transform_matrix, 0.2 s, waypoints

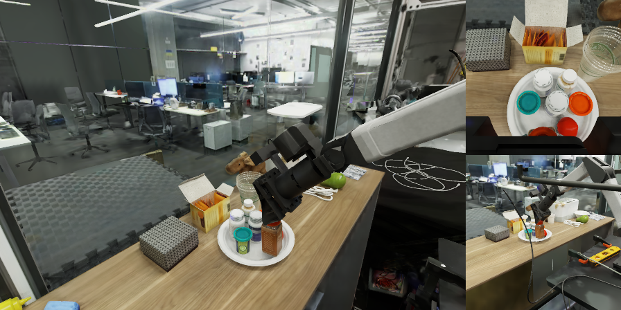R 544 12 123, 70 1 -72, 2 -100 0, 40. Camera 300 416 472, 63 -69 -36, -75 -66 -2
matrix: 0.716 0.017 0.698 0.544 0.013 -1.000 0.011 0.012 0.698 0.001 -0.716 0.123; gripper: 0.040

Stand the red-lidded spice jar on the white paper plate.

matrix: 0.684 0.027 0.729 0.559 0.022 -1.000 0.017 0.013 0.730 0.004 -0.684 0.110; gripper: 0.000
